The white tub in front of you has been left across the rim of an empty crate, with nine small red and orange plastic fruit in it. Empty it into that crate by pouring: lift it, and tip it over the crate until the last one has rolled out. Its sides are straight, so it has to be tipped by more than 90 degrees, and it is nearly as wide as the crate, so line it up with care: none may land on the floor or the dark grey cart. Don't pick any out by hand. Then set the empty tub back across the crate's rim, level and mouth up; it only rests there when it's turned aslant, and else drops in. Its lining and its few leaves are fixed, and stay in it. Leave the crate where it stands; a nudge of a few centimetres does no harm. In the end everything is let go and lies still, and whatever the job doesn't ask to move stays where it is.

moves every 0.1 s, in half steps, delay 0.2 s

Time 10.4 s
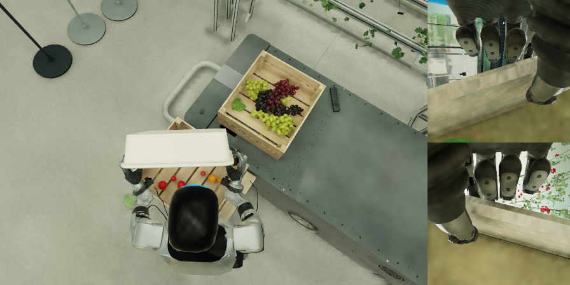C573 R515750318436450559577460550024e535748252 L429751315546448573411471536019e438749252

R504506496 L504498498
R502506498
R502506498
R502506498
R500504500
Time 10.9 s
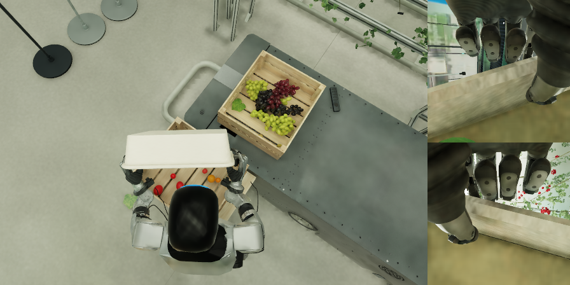C573 R516750317437450559577460549024e535748252 L429751315546448572411472536019e438749252

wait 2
R504524518488500501490 L502512522488502503490
R505544536476502504490 L504526546478502504490
R509562549462502505490 L506538564464504505490
R509566549456502506490 L506544566457504508490
R510560543452502506490 L507542560452502506490
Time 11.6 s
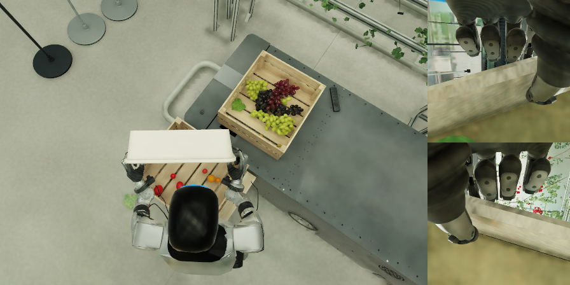C573 R517756322438456565579467552024e534748253 L430754321547456576412475540018e438749253

R510552539452502506490 L509536553450502507490
R507538533452500506490 L508530545452502504490
R507530530454500506490 L506524542452500504490
R504524520454500504490 L505524530452500502490
R499520512454500504490 L500522522452500502490
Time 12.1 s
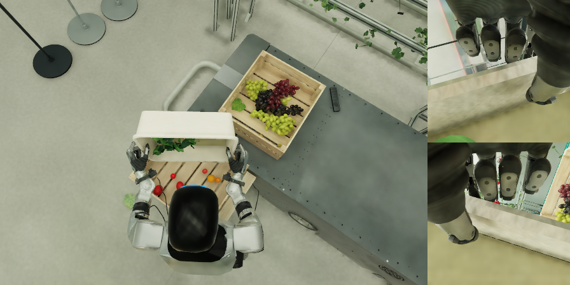C573 R519768329441482578580490559024e534748252 L433763332550488586414488549018e435748251

R497516506454500504490 L497524516452500500490
R496512504454500504490 L497524516452502500490
R496510502454502504490 L497524514452502500490
R496510502454502504490 L497524514454502500490
R494508499454502502490 L495526507454500498490
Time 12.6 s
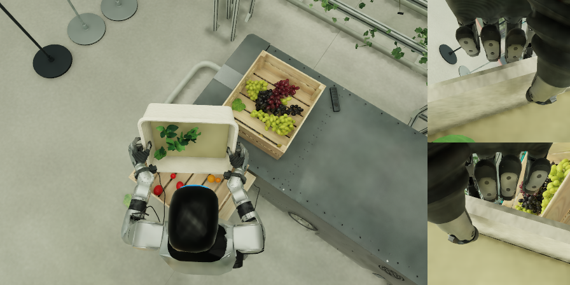C573 R520774330441511580581512558024e536748250 L433769335551520584414505551018e431746252

R493510493454502502490 L494528499452500498490
R491512487454502502490 L491528491452502498490
R488514483454500504490 L491530487452502500490
R488520479454500506490 L492534481452502500490
R490528477454500506490 L492540477452500500490
